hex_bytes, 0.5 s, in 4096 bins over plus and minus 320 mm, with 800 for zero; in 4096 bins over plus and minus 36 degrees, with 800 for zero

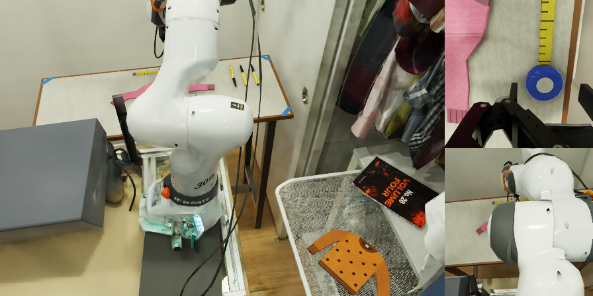R -124 923 1243, 0 100 0, -15 1 99, 70. Camera 932, 0 76 65, 100 0 0

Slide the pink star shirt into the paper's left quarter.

98772A7B18037FF616472
